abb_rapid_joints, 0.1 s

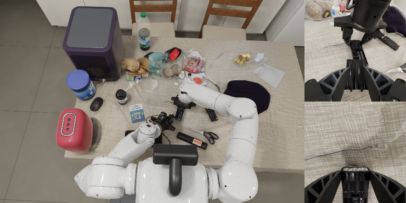R joints -12 -67 -28 -70 163 18 -54, 452 -103 38, 6 -1 -100, -27 -96 0, 47. L joints 93 -61 -47 -120 -49 40 29, 349 -26 112, 57 -49 -66, -47 -85 22, 33. Camera -24 59 1234, 39 2 -92, 5 -100 0
T_ROB_R: MoveAbsJ [-11.8,-67.1,-27.8,-70.4,163.5,18.1,-53.6], vmax, fine, tool0;
T_ROB_R: g_MoveTo 46.5;
T_ROB_L: MoveAbsJ [93.3,-60.8,-47.1,-120.0,-49.4,40.2,28.8], vmax, fine, tool0;
T_ROB_L: g_MoveTo 33.0;

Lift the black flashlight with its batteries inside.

T_ROB_R: MoveAbsJ [-15.3,-61.9,-23.7,-73.3,164.7,10.3,-56.3], vmax, fine, tool0;
T_ROB_R: g_MoveTo 28.9;
T_ROB_L: MoveAbsJ [86.7,-70.6,-38.8,-109.2,-41.4,40.2,33.2], vmax, fine, tool0;
T_ROB_L: g_MoveTo 27.4;
